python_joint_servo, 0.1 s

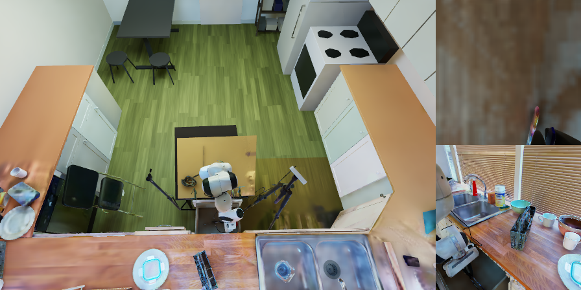R joints 6 19 2 -155 -76 153 34, 316 22 -158, 2 -42 -91, 100 5 0, 3. Camera 576 -22 1701, -48 3 -88, 7 100 0
arm.servo_j([0.112, 0.323, 0.037, -2.703, -1.319, 2.672, 0.600])
arm.gripper.move(0.003)

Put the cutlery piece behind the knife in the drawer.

arm.servo_j([0.115, 0.315, 0.037, -2.707, -1.314, 2.665, 0.596])
arm.gripper.move(0.000)
